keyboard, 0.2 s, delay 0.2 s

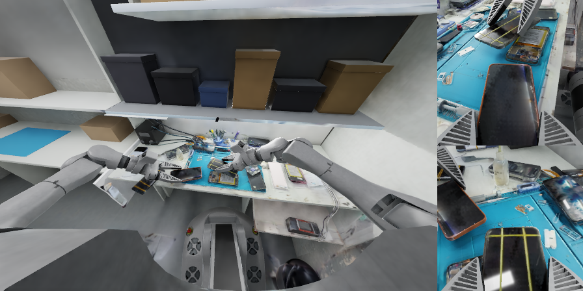R 9 547 451, -69 65 32, 43 1 90, 79. L -218 559 396, 75 63 19, 21 5 -98, 76. Base. Camera 590, 0 66 75, 100 1 0

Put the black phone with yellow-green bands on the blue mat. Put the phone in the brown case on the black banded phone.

R> a19 f5 w14 q5 x16 L> d5 f3 e6 l1 x12
